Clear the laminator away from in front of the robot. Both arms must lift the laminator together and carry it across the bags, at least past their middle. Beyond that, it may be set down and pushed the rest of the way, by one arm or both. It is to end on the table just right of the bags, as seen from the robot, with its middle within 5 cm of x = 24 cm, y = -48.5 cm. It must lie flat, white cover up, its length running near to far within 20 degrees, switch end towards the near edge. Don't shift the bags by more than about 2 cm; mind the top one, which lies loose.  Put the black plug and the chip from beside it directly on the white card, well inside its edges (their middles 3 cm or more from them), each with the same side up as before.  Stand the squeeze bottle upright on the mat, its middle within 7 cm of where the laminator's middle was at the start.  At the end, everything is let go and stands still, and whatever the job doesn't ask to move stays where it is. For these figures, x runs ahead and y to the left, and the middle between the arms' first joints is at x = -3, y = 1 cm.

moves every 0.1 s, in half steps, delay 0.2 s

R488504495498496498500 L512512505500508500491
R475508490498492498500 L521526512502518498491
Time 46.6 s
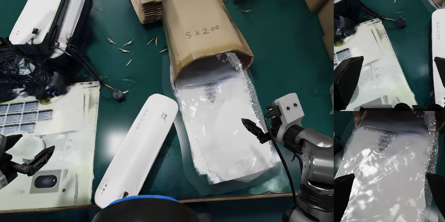C568 R562634300462561569590507543082e574622231 L430615274526561575595497469082e420607208

R455514481496484494500 L539544519504530498479
R442520474494480494500 L548554526506538500484
R455514479496484496500 L539538519504530502491
R448516476494484496500 L539540517504530502483
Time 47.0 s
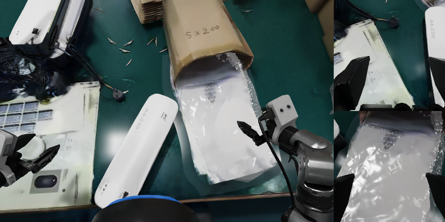C568 R556636297459564566587505549082e574623231 L435621276538559571590495456059e420608207

R438520471494480494500 L541546519504534500484
R442520474494480494500 L537540517504530500490
R440520472495480492500 L537542519506532500483
R434522471495478492500 L541544519506534500484
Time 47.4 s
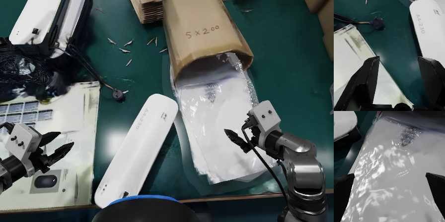C568 R547639293455566560581503558082e573625231 L441628279550558564581496441043e420609209

R440518472494480494500e497500508 L535538517506530502490
R440522470492480493500e497498510 L533542512506532502483
R432522467492476493500 L533544512508534505484
R438522471492478495500 L529538510508530505491
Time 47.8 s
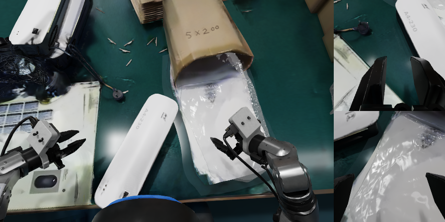C568 R538641289453570553575500566082e571626233 L447635282561556557569498428020e419609213

R438524467492478493500 L528544504506530506494
R434526465493478491500 L528546504508534507495
R442522470492480493500 L524538504508530507500
R440526466491478491495 L520542499507530509500
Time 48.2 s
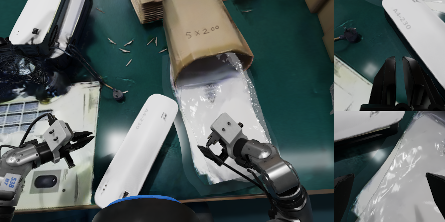C568 R526644285449573546566499575082e569627237 L452641285569554548555504416004e420612218

R434528463491476491495 L520542499509532511500
R438526463490478493500 L518532503509528511500
R439530461489478491500 L516534499511528513500
R435532461489478489500 L516532499513532513500
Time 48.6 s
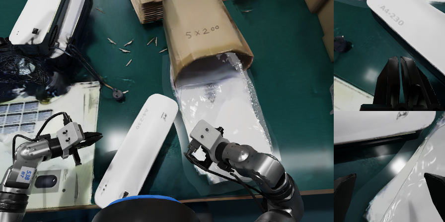C568 R518647281448576539558498582078e566627242 L455648285574555540541510409003e421617222

R442528464489480491500 L514524501513528511500
R443534462489480489500 L510524501515528513500
R438536465491480487500e469488540 L510526499517530515500
R444530468491482489500e475484538 L512520501515526511500
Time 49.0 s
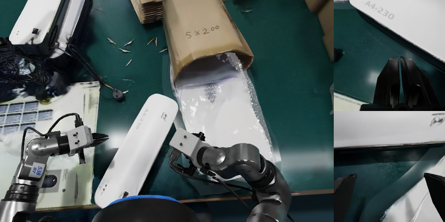C568 R507652276449581530548497588077e561627250 L457654285576558530524518405003e423622227

R452546470489488483500 L512522501515528513500
R456554473489492481500 L512524501517530513500
R461546479491492483500 L512520501515526511500
R483544489493498481500e474486524 L508518499515526511500
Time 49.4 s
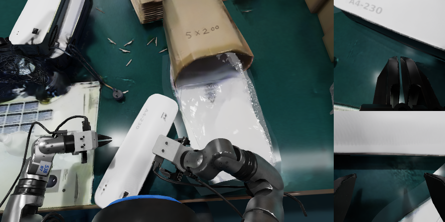C568 R497658272454586523540497592077e556625255 L459659285576561523507528404003e426625230

R490542495495502482500e480482523 L510516501515524511500
R494542498497504482500 L512514503515524509500
R492536493497504486500 L508512503511520509500
R494526498499502488500 L508508503510518507500
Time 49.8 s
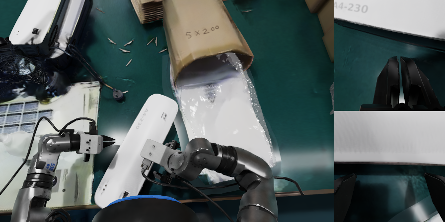C568 R496665272463590521540495592077e551625259 L460663285575563518495534406003e428627233

R494518500499502492500 L506504502510514505500
R492516499499500492500 L508502503510514505500
R492514499498500494500 L508502503508512505500
R492514501501500492500e485494509 L510502505508512505500
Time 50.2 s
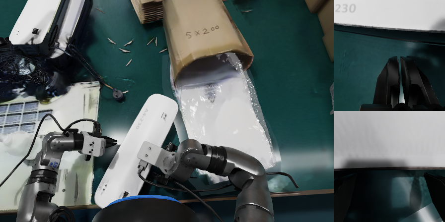C568 R495670272471593521542493590077e547626260 L460666284574566515485538409003e430629235

R494514502500502494500e487494509 L508502505508512503500
R494508500 L508498505508510503500
R494504496 L506494502506506500500
R492498497 L506492504
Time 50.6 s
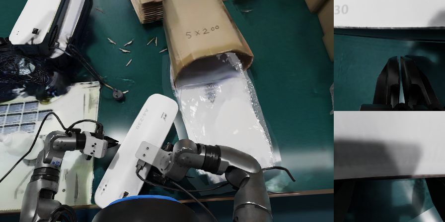C568 R495673272475595521543492590077e545625260 L461668284573567513479540410003e430629236

R494498498 L506490504
R492496497 L506490504
R492496499 L506490504
R494496500 L504492504
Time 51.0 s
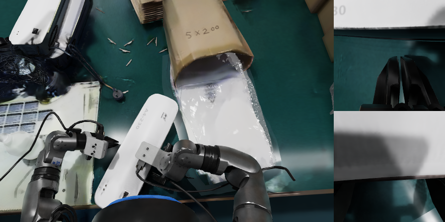C568 R495673272475595521544492590077e545625260 L461668284573567512478540411003e431629237

R496498498 L502496504
hold
hold
hold
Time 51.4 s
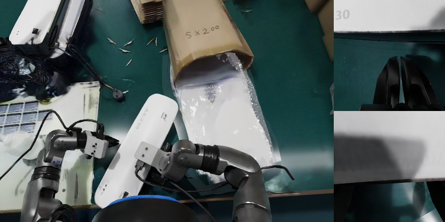C568 R494672272475594521543492590077e544625261 L461667285573567513478541412003e431629236

hold
R496500502 L515500493
R490500505 L529500486
R481496511502500502500 L539498481500504498500
R477494514504502504500 L537496481500508498500
R473488518506504506500 L537496481500510494500
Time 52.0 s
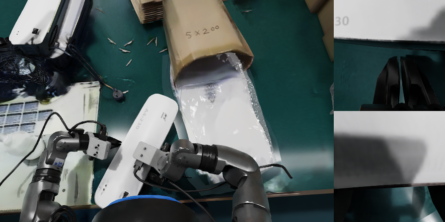C568 R493672272475595520542492590077e543625261 L465667283574566513478542412003e430629235

R464482522509506513500 L542496477501514492500
R460468523509504515500 L548484475501518488500
R458456527511502519500 L554472474503520484500
R464434531509494519500 L558444478503518480500
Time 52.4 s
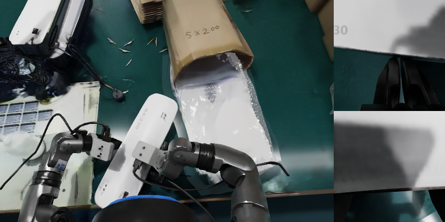C568 R493673273477595520542491590076e542625262 L466666283573567513479541411003e429629234

R464412533509490521500 L561414486508516474500
R463396539511486521500 L563394492510514473500
R464396533509486521500 L563388492512516471500
R458422525506492523500 L561414488512518473500
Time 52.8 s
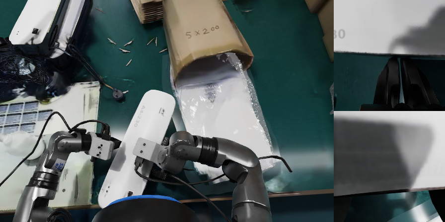C568 R495665276477596518533490594076e543619265 L467659283574566513481539410003e428627233

R453446515504498524500e493472512 L555440486512520477500
R447464510504504524500e491484507 L551460484510520479500
R445466512506506525500 L549464485511520481500
R441468510506506525500 L547466487511518481500
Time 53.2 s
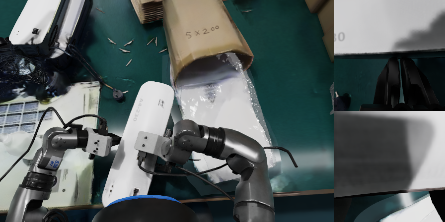C568 R498659278477596516527490596076e544614267 L469653283576564513482540410003e426625233

R441466512506506527500 L547466487511518481500
R443466512508506527500 L547466487511518481500
R441466512508506527500 L547466487511518481500
R467464514508502525500 L569462487511518481500
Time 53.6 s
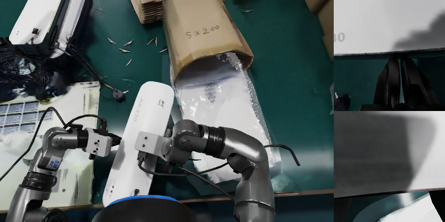C568 R498660277478596516527490596076e544613267 L469653283576564513482539410003e426625233

R491464515506498525500 L589460486509516481500
R513460519506494523500 L613456484510516477500
R521458522508490523500e561464484 L622458481508518476500
R515458521510486523500e561452482 L620458479508518476500
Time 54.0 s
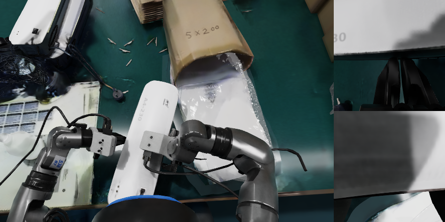C568 R503659278478596515526491596076e549612266 L474651283577563513483540410003e427625234

R513462521512484523500 L618458478508518478500
R511466521512480523500 L612464476505516480500
R510464523513476521500 L614464476506516478500
R513468521513474521500 L612464474506514478500
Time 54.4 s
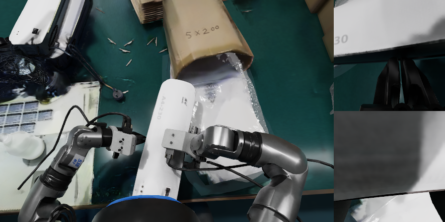C568 R518658278481597513523492597076e561605261 L488648283580558512484540410003e431629238

R513472521513472519500 L612464474505514480500
R513474521513470519500 L610462474507514480500
R515478519513468517500 L612464472507514480500
R519480519511468517500 L614464470507512480500
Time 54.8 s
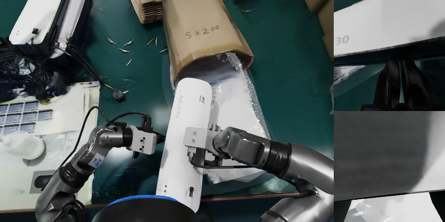C568 R533656280483598511520493598076e571597251 L503647283583554512488540409003e438632243

R519482519511468515500 L614462470509512481500
R519484519511468515500 L617460468509512483500
R521484520509468515500 L619460468509512481500
R521486520509468515500 L619458468509512481500
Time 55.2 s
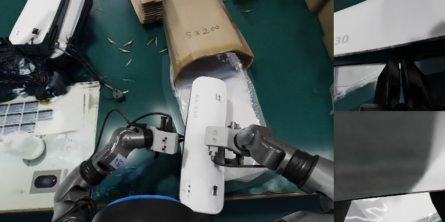C568 R547656281484598511516492598076e576592243 L517647283584552514492539408003e447635248

R521488522509468515500 L619458466511512481500
R523488522509468515500 L621456467511512481500
R523490522509470515500 L621454465511512481500
R523492522509470515500 L623452465511512481500
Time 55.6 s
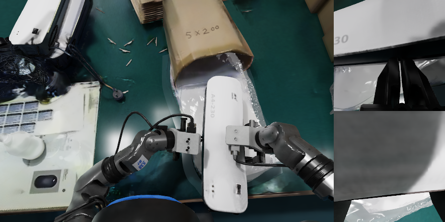C568 R561656282485598510511492599076e577590238 L531648283584552518496538408003e458636252

R524494524509470515500 L623452465513512483500
R522494524507470515500 L621450463513512481500
R522498524507472515500 L621450463513512481500
R526502524509472513500 L621452461511512481500
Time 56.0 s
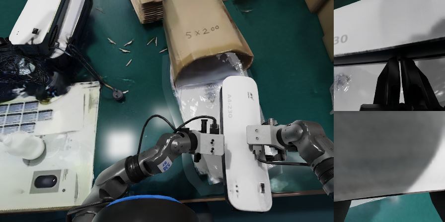C568 R575657284487599510507491599076e577591238 L544649283583552521500538407003e470635253

R510500523509474515500 L605450461513514481500
R500502522509476515500 L595450461514514479500
R496502522507476515500 L591448460514514479500
R497512518507478513500 L591454458514516479500
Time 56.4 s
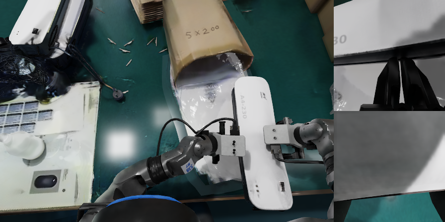C568 R585658285487599510502490600077e577596241 L555652283581554524503537407003e480633252

R497518518507480511500 L587458460516518477500
R481526515507480513500 L573468459516518477500
R473532512505482510500 L565472461516520475500
R467534510503482510500 L557474460514520477500
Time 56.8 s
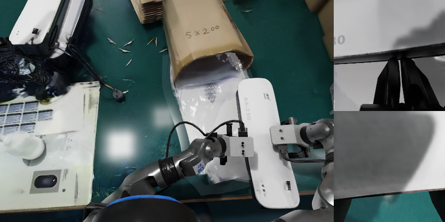C568 R590662286487599510499490600077e575602245 L560658283579556526504536407003e485632251

R471534506503486510500 L555474460514520477500
R488524499502490506500 L542470467514516479500
R498514496500492504500 L526480472511512487500
R505506492498494500500 L512490479506508494500
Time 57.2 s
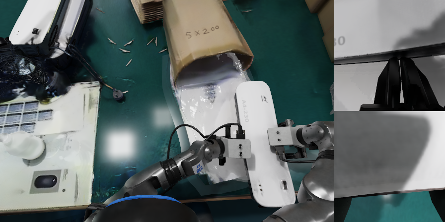C568 R591666286487599510499490599077e573607248 L560662283580554526504538408002e486633250

R517500487496498498500 L499500486504506500500
R519476487496498496500 L477494486
R521452487496500494500 L455484489502504502500
R517432493499500486500 L449468486
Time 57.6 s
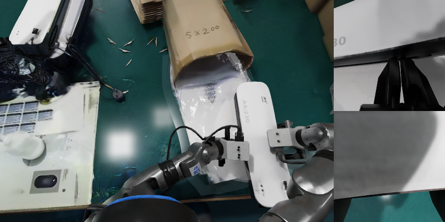C568 R591667285486599509497490599077e572607248 L559663283582552526504540408002e482635249

R510432495501502480500 L459456481504506498500
R503448486498502476500e528428440 L467458480504506496500
R495474492497500484500e510466467 L475466484
R506466500503502484500 L483468489
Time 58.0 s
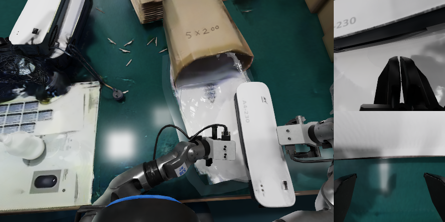C568 R592656285494599509495491599077e576597242 L548659282581553526503540408002e474638250

R508464505505502484500 L487472491
R512468497503504484500 L489476491
R512474497501504486500 L490480493
R512476499501502488500 L492480493
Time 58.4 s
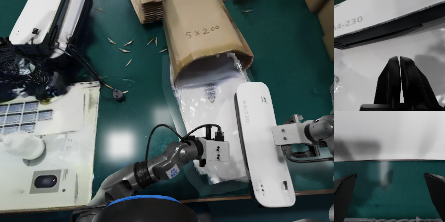C568 R591651285501600510493490599077e577593239 L544656281581553526503541409002e469638250

R512478499501502488500 L492482493
R514476497503504488500 L492482493
R514478497503504490500 L494484494
R514484497503504492500 L498486494
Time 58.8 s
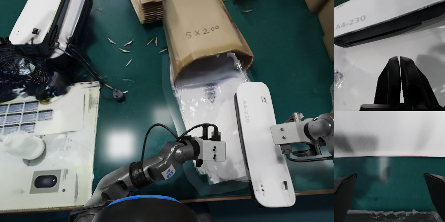C568 R590649285506599510492490599077e577590237 L542654281581552526502541409002e467638250

R514488497502504494500 L502488494
R514490497502504496500 L504490496
R516492497 L504492496
R514492497 L504492496
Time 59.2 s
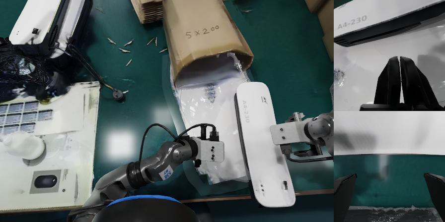C568 R590647285508599511492490599077e577589236 L541654281581552525502541409002e467638250

R516492499 L504494498
R512496499 L502496498
R508498499
hold
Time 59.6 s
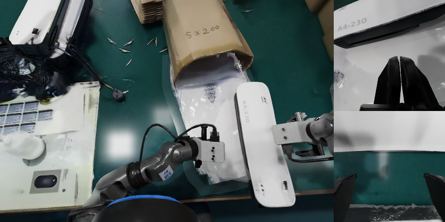C568 R592647285509599512494489599077e577589236 L542653280582552525502540409002e467638250

hold
hold
R478498498498500496500 L480500501494492498506
R454498499497502492500 L458500501488486495506
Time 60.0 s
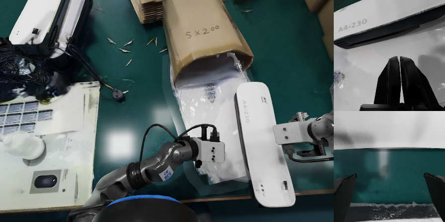C568 R592647285509599511494489599077e577589236 L542653280582551525502541409002e466639250

R430498501497502488500 L436498501485480491513
R418498502499502486500 L430494501483478489511
R420496500499502484500 L432492499483480489506
R418498500499502484500 L432490501485480489511
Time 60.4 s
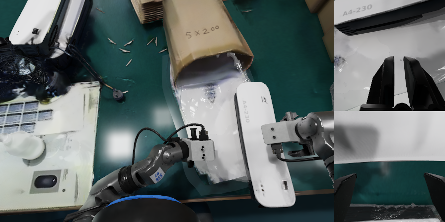C568 R582646284515598509494491599077e577588236 L532654281581551530514533407016e461641246

R416502502497502486500 L430494501485480489511
R416502502499504484500 L430494499483478489506
R446500502501504488500 L454494499489486491500
R458516499501504490500 L450494498489486491510
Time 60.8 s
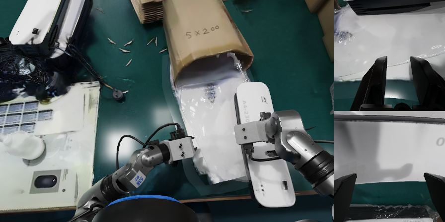C568 R567646285523597507494494600077e576591241 L520653281579549536528522407027e454644240

R460530499499502490500 L436498495489482491510
R444540502499500490500 L420500494485478491507
R466548502501500490500 L420496494489478489511
R486556501502500494500 L418496494491478489510
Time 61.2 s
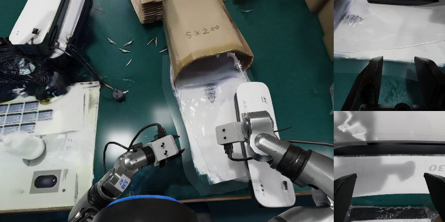C568 R559651284528596506495496600077e573597248 L509653280577548541540514409036e448645232

R498562502e489524515 L418496492493478489506
R498542506e489512513 L444492494497484492500
R504532500 L444492492498484494507
R510528501 L437496489498484494507
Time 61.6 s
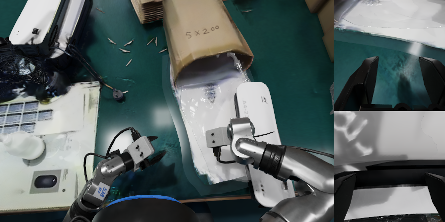C568 R557660284531595506496495600077e571602252 L495653280573546550553506416046e443645222

R512528503 L421500486497480492500
R506520504 L444496492498486494500
R516510507 L444494492500486494506
R526504508 L437498487500484494506
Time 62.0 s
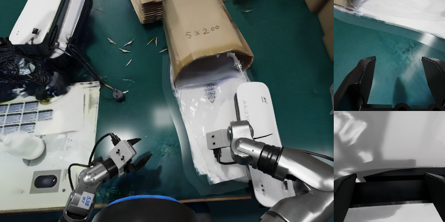C568 R559664284530595505495496600077e571603252 L484653278569545557563502423053e440643213

R535502509 L421502482500478494500
R533500508504502496500 L441500490502484496500
R535500511504504494500 L441498490502484496506
R539498509504504494500 L435502485502484494506
